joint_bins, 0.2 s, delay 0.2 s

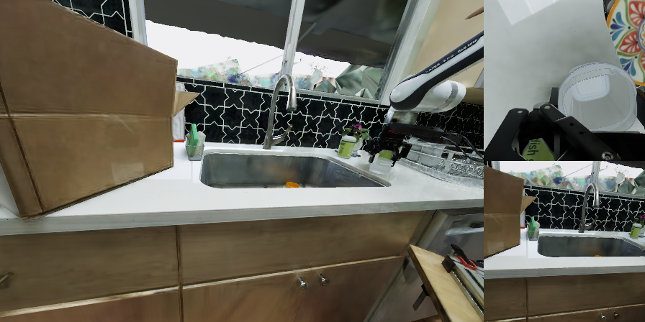R joints -34 1 -23 -129 1 130 14, 438 287 44, 0 0 -100, -30 95 0, 75. Camera -431 472 212, 81 49 -33, 55 -83 10

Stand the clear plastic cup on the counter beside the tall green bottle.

128 127 129 127 127 128 129 255
